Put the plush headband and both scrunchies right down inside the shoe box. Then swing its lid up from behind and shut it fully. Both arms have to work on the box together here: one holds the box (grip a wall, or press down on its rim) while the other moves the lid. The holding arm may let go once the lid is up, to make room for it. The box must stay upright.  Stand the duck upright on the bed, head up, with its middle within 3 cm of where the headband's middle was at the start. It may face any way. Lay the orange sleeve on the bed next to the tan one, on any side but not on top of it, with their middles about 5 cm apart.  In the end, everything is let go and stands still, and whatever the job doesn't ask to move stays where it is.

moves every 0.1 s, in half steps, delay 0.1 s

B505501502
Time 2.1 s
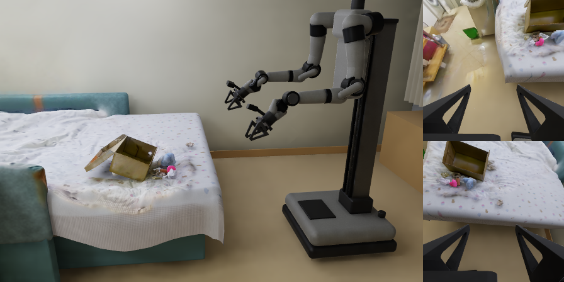C520 R523635767425566501486482597089e641583773 L540635631426564478489520597089e656583655

L498494500 B510502501
L498494500 B515502500
L496494498 B518503500
L498496498 B519503500
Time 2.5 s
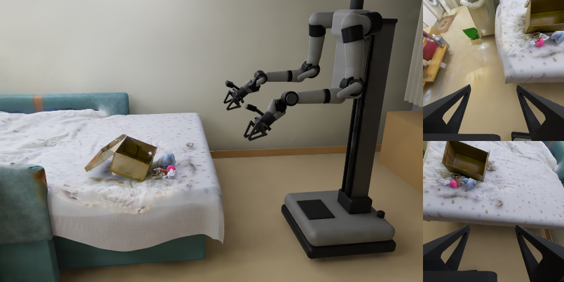C520 R521635767425566501486482597089e639583772 L538635631426564478489520597089e654583655

L498494500 B519504500
L498496500 B519504500
L498496498 B519504500
B519504500
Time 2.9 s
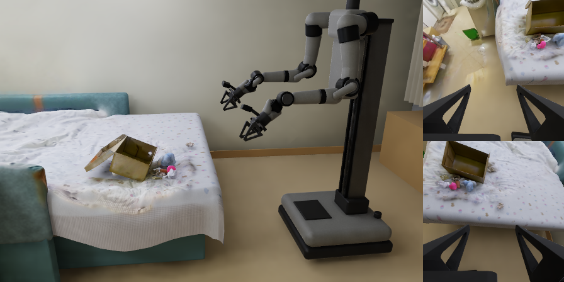C520 R516635765425566501486482597089e634583771 L533635630426564478489520597089e649583654

B519504500
B518504500
B518504500
B518503500
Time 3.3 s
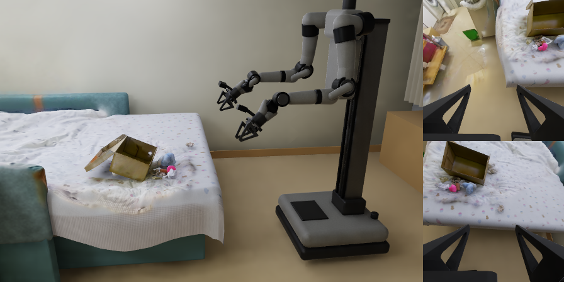C520 R511635764425566501486482597089e629583769 L529635628426564478489520597089e645583652

B519503500
B519503500
B519504500
B519504500
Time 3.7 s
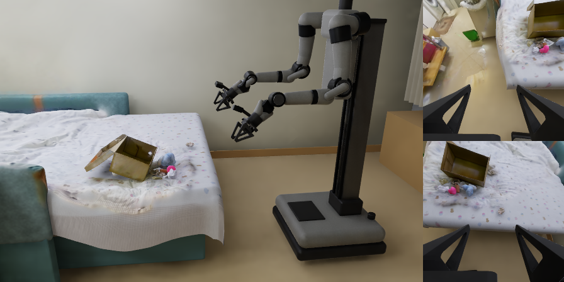C520 R506635762425566501486482597089e624583768 L524635627426564478489520597089e640583651

B519504500
B519504500
B519504500
B519504500
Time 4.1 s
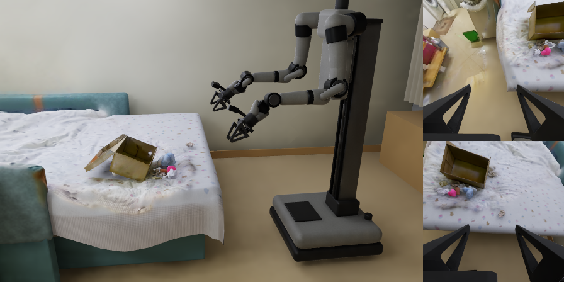C520 R502635761425566501486482597089e620583767 L519635625426564478489520597089e635583649

B519504500
B518504500
B518504500
B518503500
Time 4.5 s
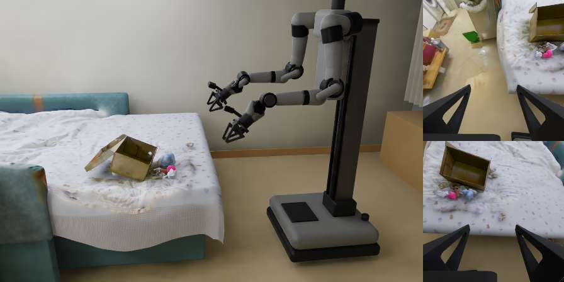C520 R497635760425566501486482597089e615583765 L514635624426564478489520597089e630583648

B519503500
B519503500
B519504500
B519504500
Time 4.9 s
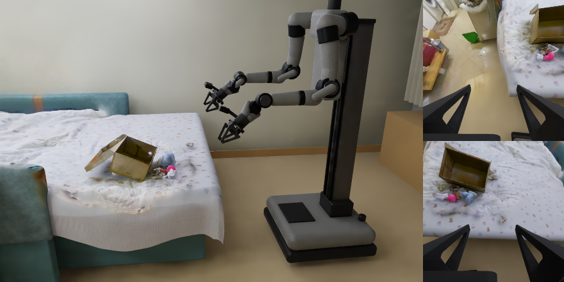C520 R492635758425566501486482597089e610583764 L509635623426564478489520597089e625583647

B519504500
B519504500
B519504500
B519504500
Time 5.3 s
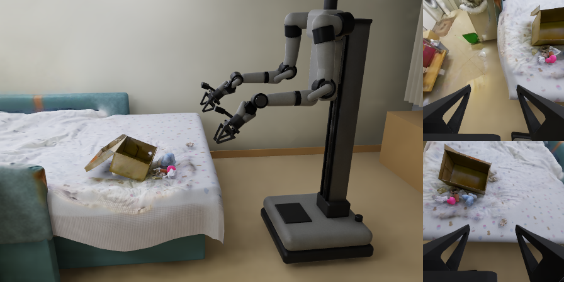C520 R487635757425566501486482597089e605583762 L504635621426564478489520597089e621583645

B518504500
B518504500
B518504500
B519503500
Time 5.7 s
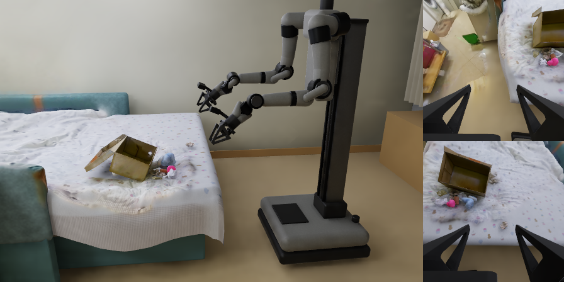C520 R482635755425566501486482597089e600583761 L500635620426564478489520597089e616583644

B519503500
B519503500
B519504500
B519504500
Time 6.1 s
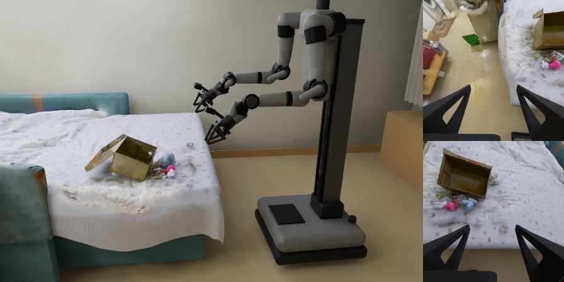C520 R478635754425566501486482597089e596583760 L495635618426564478489520597089e611583642

B519504500
B519504500
B519504500
B519504500
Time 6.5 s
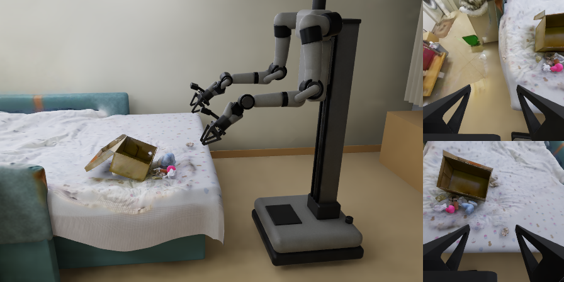C520 R473635753425566501486482597089e591583758 L490635617426564478489520597089e606583641

B519504500
B519504500
B519504500
B518503500
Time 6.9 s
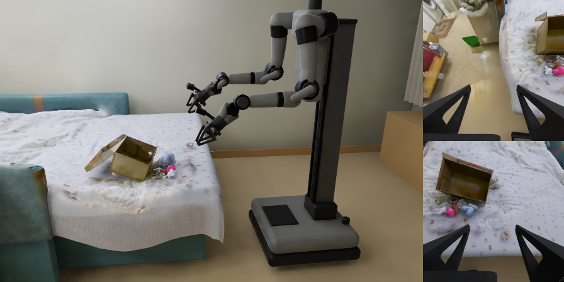C520 R468635751425566501486482597089e586583757 L485635615426564478489520597089e601583640

B518503500
B518503500
B519504500
B519504500
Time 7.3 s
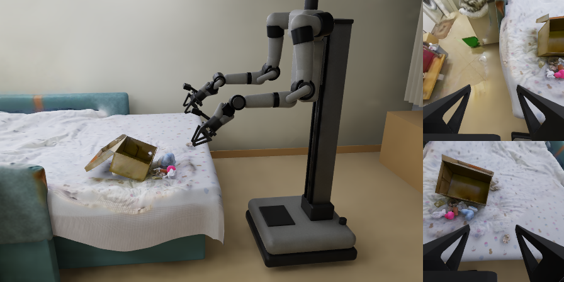C520 R463635750425566501486482597089e581583755 L481635614426564478489520597089e597583638

B519504500
B519504500
B519504500
B519504500
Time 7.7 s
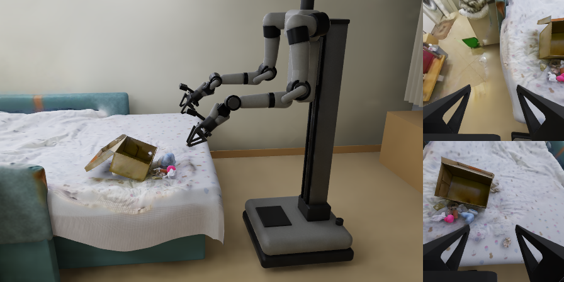C520 R458635748425566501486482597089e576583754 L476635613426564478489520597089e592583637

B519504500
B519504500
B518504500
B518504500
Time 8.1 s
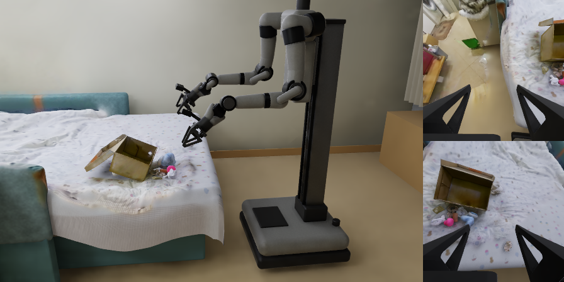C520 R453635747425566501486482597089e571583752 L471635611426564478489520597089e587583635

B518503500
B519503500
B519503500
B519504500
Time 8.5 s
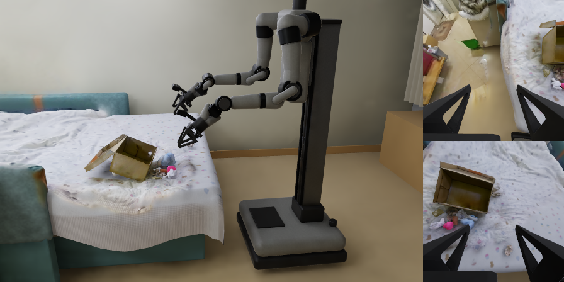C520 R449635746425566501486482597089e567583751 L466635610426564478489520597089e582583634

B519504500
B519504500
B519504500
B519504500
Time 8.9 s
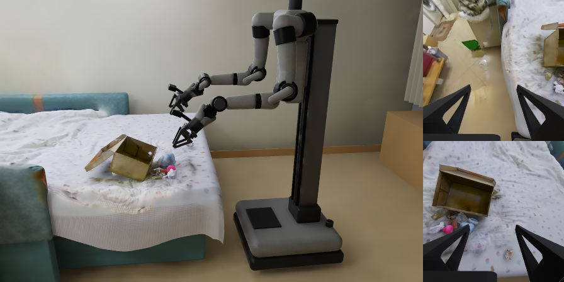C520 R444635744425566501486482597089e562583750 L461635608426564478489520597089e577583633

B519504500
B519504500
B519504500
B518504500
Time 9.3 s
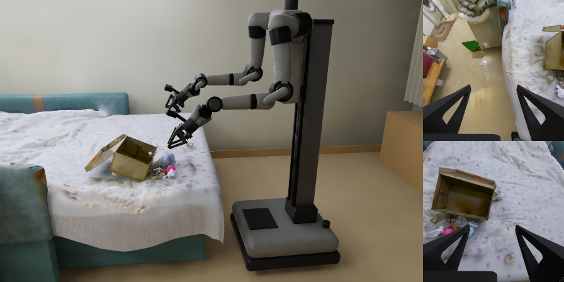C520 R439635743425566501486482597089e557583748 L456635607426564478489520597089e572583631

B518503500
B518503500
B519503500
B519504500
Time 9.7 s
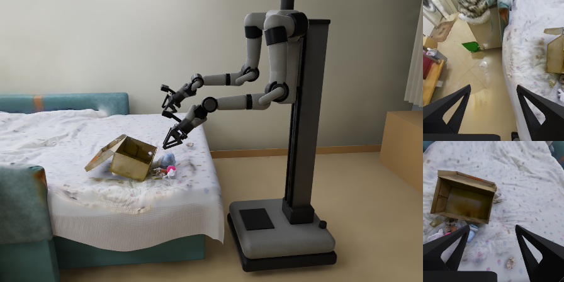C520 R434635741425566501486482597089e552583747 L452635606426564478489520597089e568583630

B519504500
B519504500
B519504500
B519504500
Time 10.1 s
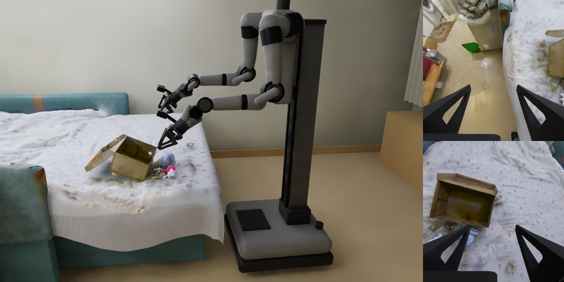C520 R429635740425566501486482597089e547583746 L447635604426564478489520597089e563583628

B519504500
B519504500
B518504500
B518504500
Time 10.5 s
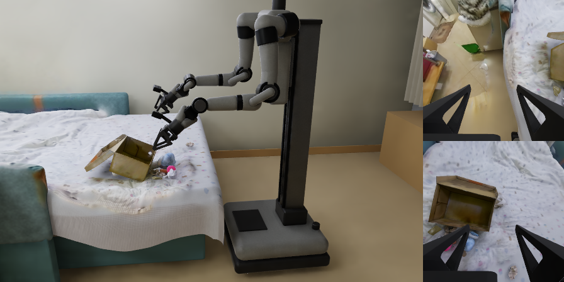C520 R425635738425566501486482597089e543583744 L442635603426564478489520597089e558583627

B518503500
B519503500
B519503500
B519504500
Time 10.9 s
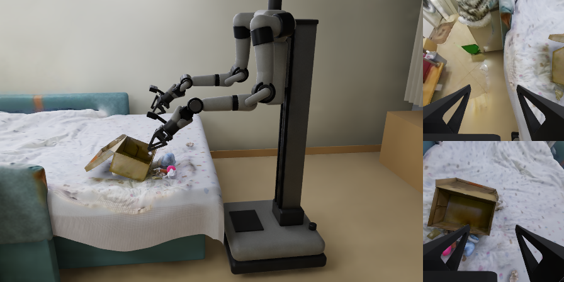C520 R420635737425566501486482597089e538583743 L437635601426564478489520597089e553583626

B519504500
B519504500
B519504500
B519504500
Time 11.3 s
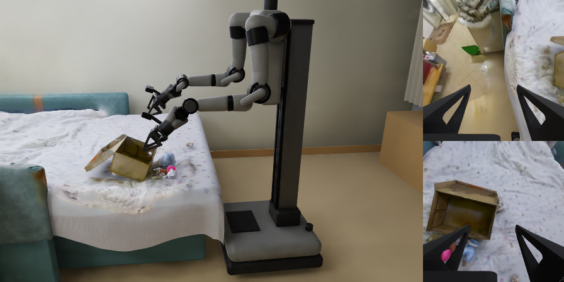C520 R415635736425566501486482597089e533583741 L432635600426564478489520597089e548583624

B519504500
B519504500
B519504500
B518504500
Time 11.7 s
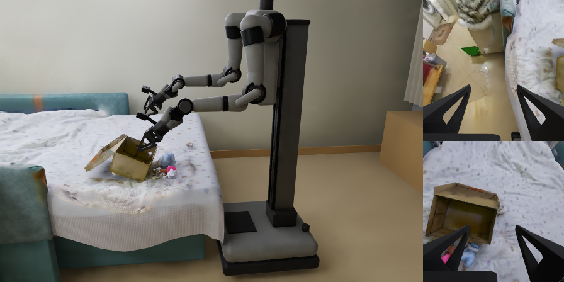C520 R410635734425566501486482597089e528583740 L427635599426564478489520597089e544583623

B518503500
B518503500
B519503500
B519504500
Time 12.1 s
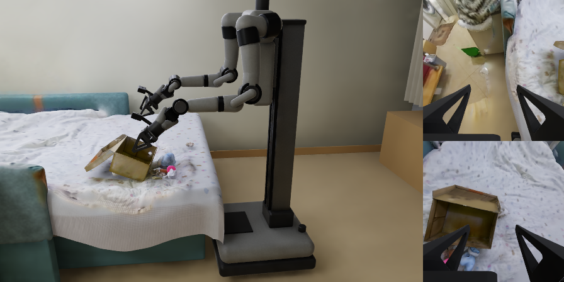C520 R405635733425566501486482597089e523583739 L423635597426564478489520597089e539583621

B519504500
B519504500
B519504500
B519504500
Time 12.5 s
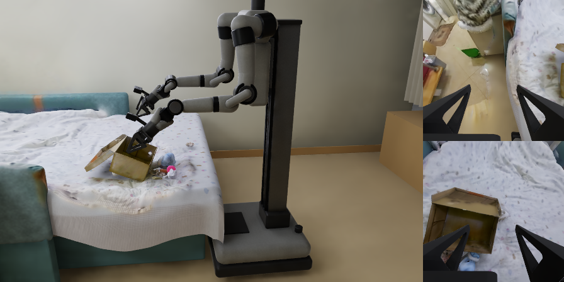C520 R401635732425566501486482597089e519583737 L418635596426564478489520597089e534583620

B514503500
B509502500
hold
hold
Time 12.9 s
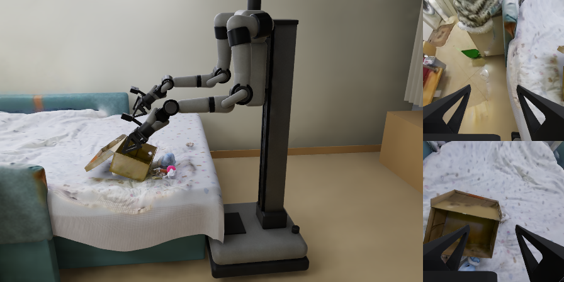C520 R397635730425566501486482597089e515583736 L414635595426564478489520597089e531583619

hold
hold
R539498497500498488500 L527498526502512496500
R578498492499496476500 L554496551505526493500
R612498488496494465491 L585504577508538485500
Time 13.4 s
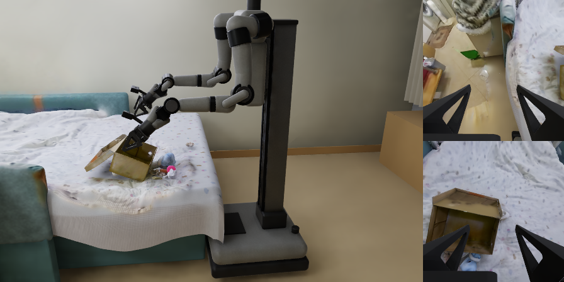C520 R401634730428569501485483597089e517584737 L416632598425564483495520598089e534583617

R637510485495492457491 L604512584508544481500
R641506488497492457489 L606504590508546483500
R638502489497492457494 L604502588508546483500
R624500492497492461492 L605502592508546481500
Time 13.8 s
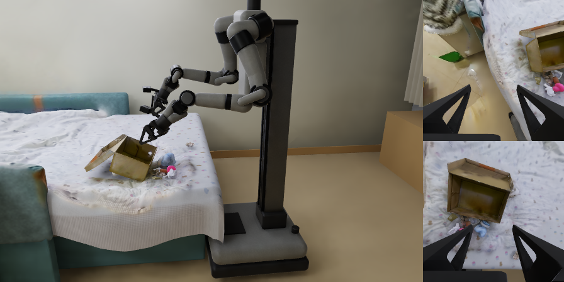C520 R427634727451587495476492597076e527585743 L434632615431572509526513596089e550582607

R612500494498494467500 L606502590508546481500
R581500496499496476500 L594502583508542485500
R557502495498498482500 L586502571506538487500
R526500505501500492500 L564502552505528491500
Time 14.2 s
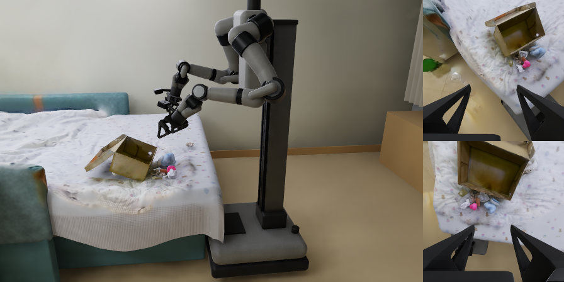C520 R448634723472595491471501596069e533585746 L455631633447578533557503582089e560574597

R509500509 L541498540505518493500
R501502508 L522500521502510496500e496482481
R499500506 L509498511e494486485
R499500506
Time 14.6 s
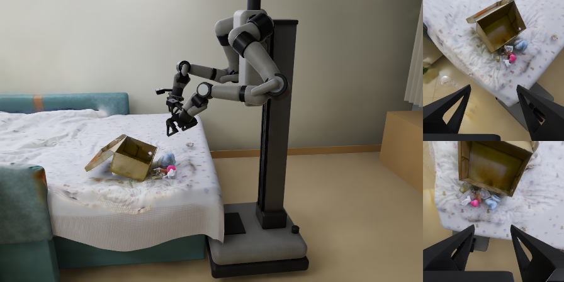C520 R449634724473596491471501596069e534585748 L461631639454579540564499577089e562571594

R499500506 L494496499
R499500504
hold
hold
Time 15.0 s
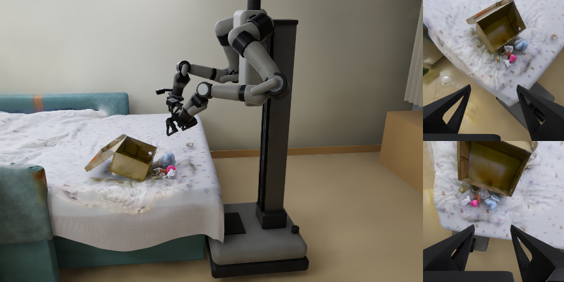C520 R449634725472596492471500596069e534585748 L461631639453579540564500577089e561570593

hold
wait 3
R500514500e500512502 L500514500e502514500
R500528500e500526502 L500528500e502528500
R500540500e500538502 L500540500e502540500
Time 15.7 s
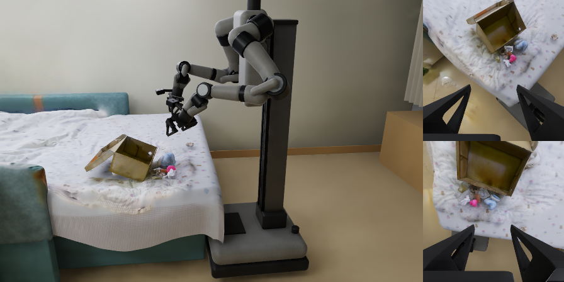C520 R449635725473596492471500596069e534586748 L461632639453579540564500577089e561571593

R500542498e500542500 L502544500e502544500
R500542498e500544500 L500544500e502544500
R498542498e500544500 L500542500e500544500
R498542498e498544500 L500542500e502544500
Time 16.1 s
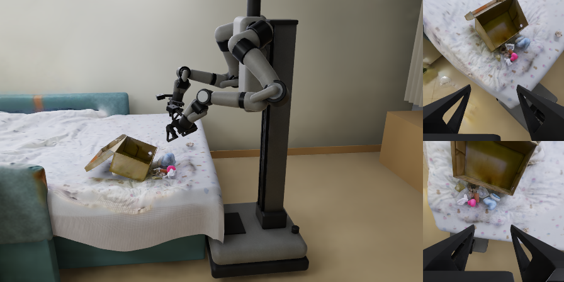C520 R449642725473596492471500596069e534592748 L461639639453579540564500577089e561578593

R498542498e500544500 L500542500e502544500
R498542498e500542500 L500542500e500544500
R498542498e500542500 L500542500e500542500
R500542498e500542500 L500542500e502542500
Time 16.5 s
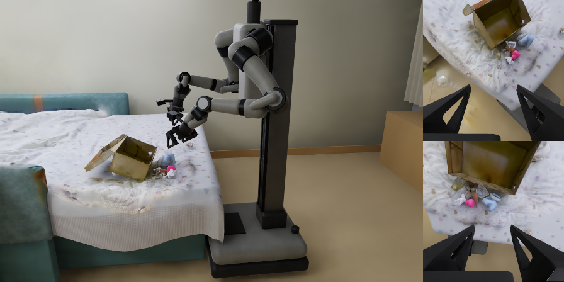C520 R449649725473596492472500596069e534599748 L461646639453579540564500577089e561585593

R500542498e500544500 L500542500e502544500
R498542498e498544500 L500544500e502544500
R499540496e498544500 L500542500e502544500
R499540496e500542500 L500542500e502544500
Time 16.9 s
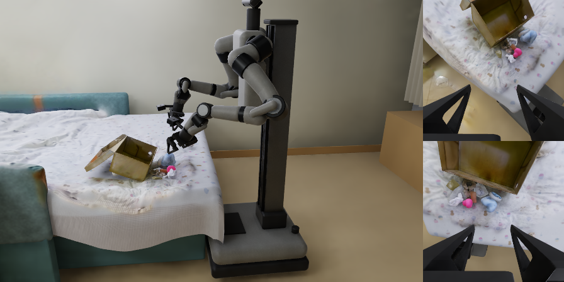C520 R449656725473596492472500596069e534606748 L461653639453579540564500577089e561592593

R498542498e500542500 L502542500e502544500
R498542498e500542500 L500542500e500544500
R498542498e500544500 L500542500e500544500
R500542498e500544498 L500542500e500544500
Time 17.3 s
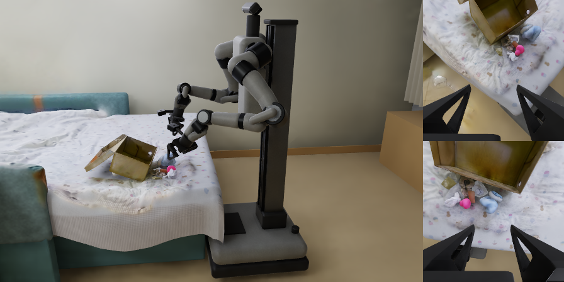C520 R449664725473596492472500596069e534614748 L461661639453579540564500577089e561600593

R498542498e500544498 L500542500e500544500
R499540496e498542500 L500540500e500542500
R499528496e498530500 L500530500e500530500
R499516496e500518500 L500518500e500520500
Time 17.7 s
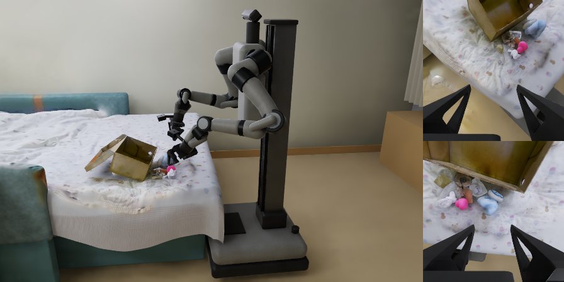C520 R449670725473596492472500596069e534620748 L461667639453579540564500577089e561605593

R499508496e498512500 L500508500e500512500
R499508494e498510500 L500506502e500510500
R499508494e498512500 L498508500e500512500
R499506494e498514500 L498508500e500512498
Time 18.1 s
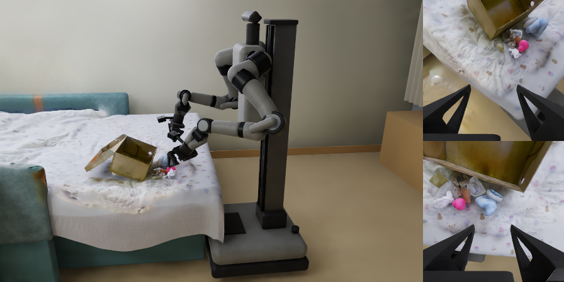C520 R449671726473596493472499596069e534621748 L461668639453579540564500577089e561607593

R499508492e498512500 L500508500e500512500
R499506496e498510500 L502506500e502510500
R499504494e498510500 L500506500e500508500
R497504494e498512500 L498504500e500510498
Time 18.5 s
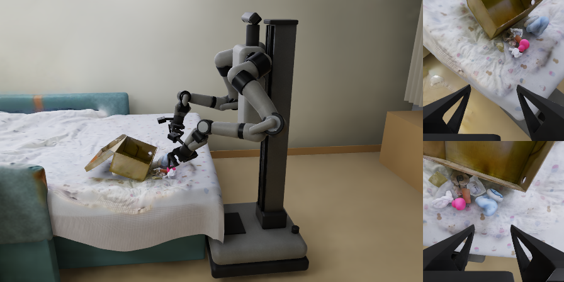C520 R449672726473596493472499596069e534623748 L461669639453579540564500577089e561608593

R497504492e496512499 L498506500e500512498
R499506492e498512500 L500508500e500512500
R499506496e498510500 L502506500e502508500
R499504496e498510500 L502506500e500508500
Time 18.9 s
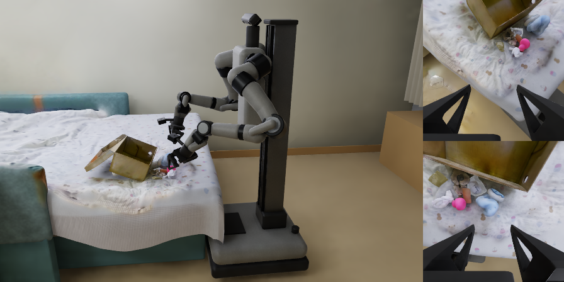C520 R449674726473596493472500596069e534624748 L461671639453579540564500577089e561610593

R497504494e498512500 L500506500e500510498
R497504492e498512500 L498506498e500512498
R499508492e498512500 L500508500e500512500
R499506496e500510500 L502506502e500508500
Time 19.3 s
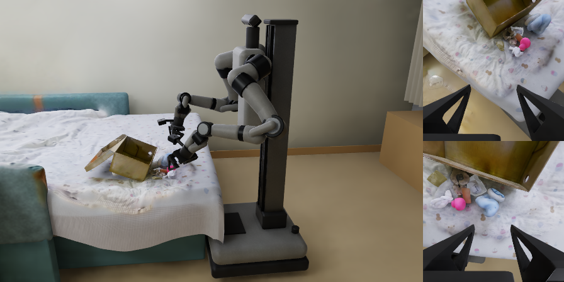C520 R449675725474596492472500596069e534625748 L461672639453579540564500577089e561610593

R499504496e498508500 L500504500e500508500
R497500494e498508500 Le500508500
R497500492e498508500 Le500506498
R497500492e498508500 Le500506498
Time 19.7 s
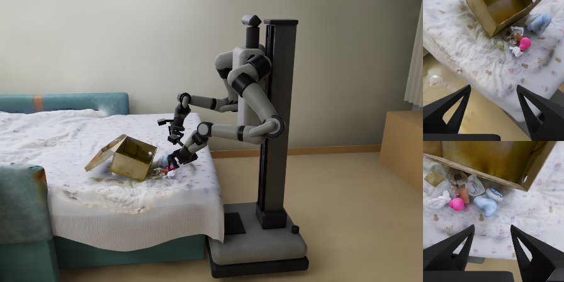C520 R449675726473596493472499596069e534625748 L461672639453579540564500577089e561611593

R497500492e498508500 Le500506498
R499500494e498508502 Le500506498
R499500494
R499500496
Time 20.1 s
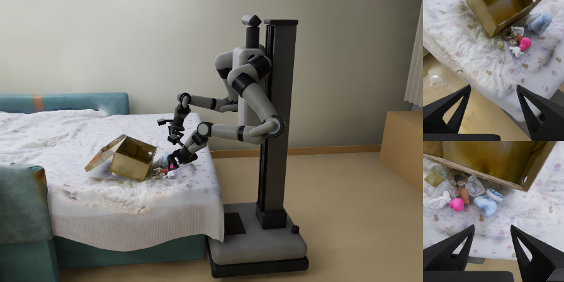C520 R449675726473596493472499596069e534625748 L461672639453579539564500577089e561611593

hold
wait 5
R497530494500496498500
R493556489501492496500
R493578493503490494500
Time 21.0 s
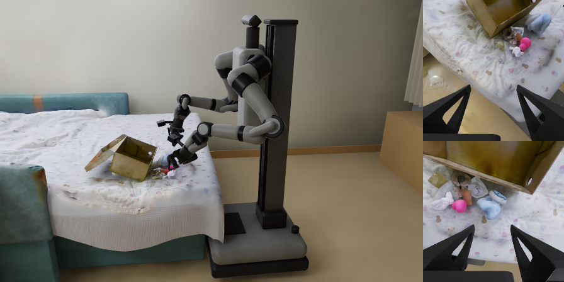C520 R448678723473596491470501595069e533625749 L461672639453579540564500577089e561611593

R486580498505490495500
R484572498502492496500
R481562504
R485544506e486504486
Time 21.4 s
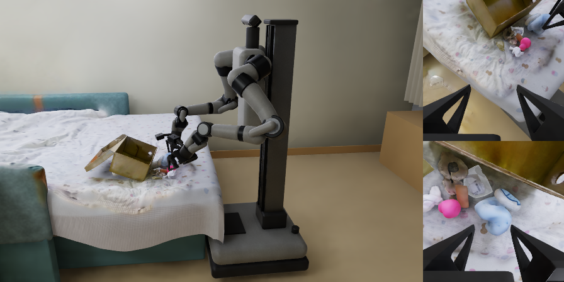C520 R446694721477597490464501593069e527622750 L461672639453579540564500577089e561611593

R492532503e492508483
R495516495500500500495
R500508500500500500495
R498502504500500500490
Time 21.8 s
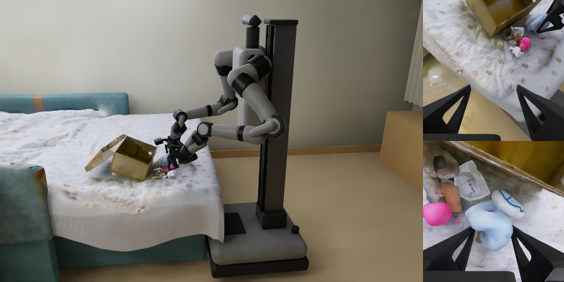C520 R445699721477597491464500593066e526623748 L461672639453579540564500577089e561611593

R498502504500500500490
R498502504500500500490
R498502504500500500490
R498500504502500500490
